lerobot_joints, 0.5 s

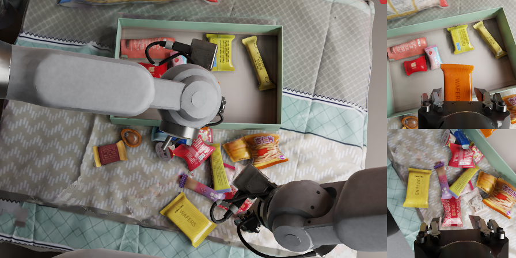R joints 18 46 -110 122 87 -27 33, 237 -119 83, 11 18 -98, 86 -50 1, 54. L joints -10 -68 79 -98 -137 6 -65, 421 4 111, 27 -3 -96, -12 -99 -1, 63. Camera 120 -30 1170, 22 3 -97, 14 -99 0
{"right_j1.pos": 18.5, "right_j2.pos": 46.1, "right_j3.pos": -110.1, "right_j4.pos": 121.8, "right_j5.pos": 86.7, "right_j6.pos": -26.6, "right_j7.pos": 33.4, "right_grip.pos": 62, "left_j1.pos": -9.9, "left_j2.pos": -67.9, "left_j3.pos": 78.6, "left_j4.pos": -97.7, "left_j5.pos": -136.9, "left_j6.pos": 6.1, "left_j7.pos": -64.6, "left_grip.pos": 72}

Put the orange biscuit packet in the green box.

{"right_j1.pos": 19.6, "right_j2.pos": 49.3, "right_j3.pos": -113.7, "right_j4.pos": 120.4, "right_j5.pos": 87.1, "right_j6.pos": -23.8, "right_j7.pos": 32.4, "right_grip.pos": 63, "left_j1.pos": -5.8, "left_j2.pos": -76.3, "left_j3.pos": 76.8, "left_j4.pos": -84.2, "left_j5.pos": -132.9, "left_j6.pos": 10.3, "left_j7.pos": -61.2, "left_grip.pos": 69}
